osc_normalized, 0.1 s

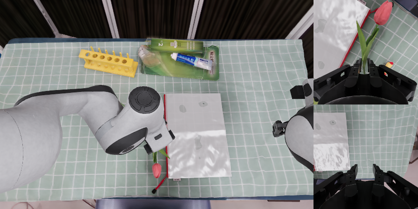R 417 -373 224, 0 0 -100, 8 -100 0, 40. L 413 31 84, -1 0 -100, -58 82 0, 16. Camera 236 -8 845, 36 3 -93, 7 -100 0

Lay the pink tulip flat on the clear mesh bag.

[0.000, 0.000, 0.000, 0.000, 0.000, 0.000, 0.05, 0.016, -0.093, 0.001, 0.000, 0.001, -0.036, 0.99]
